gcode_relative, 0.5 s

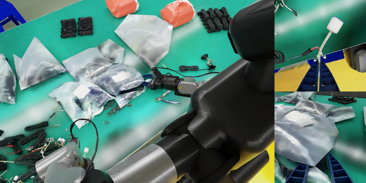R 479 -12 22, 82 45 -36, 48 -88 1, 38. L 200 522 109, 0 1 -100, -31 -95 -1, 3. Camera -10 383 963, 40 -29 -87, -59 -81 0

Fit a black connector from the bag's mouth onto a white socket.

T1 G91 G1 X1.4 Y-0.4 Z0.5 A0.0 B0.0 C0.0 S31.7
T2 G91 G1 X0.0 Y0.0 Z0.0 A0.0 B0.0 C0.0 S0.0
